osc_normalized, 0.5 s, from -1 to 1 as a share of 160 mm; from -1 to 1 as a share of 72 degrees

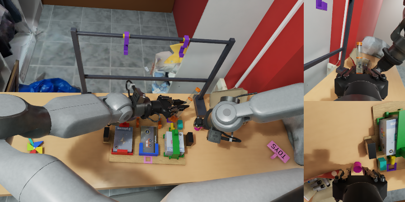R 399 -165 36, 34 -14 -93, 35 94 -1, 37. L 440 -74 164, 17 -95 -26, -95 -23 21, 21. Camera 15 232 873, 53 -20 -83, -16 -98 14

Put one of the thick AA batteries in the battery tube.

[-0.007, 0.002, 0.034, 0.006, -0.001, -0.006, 0.46, 0.000, 0.000, 0.000, 0.000, 0.000, 0.000, 0.82]
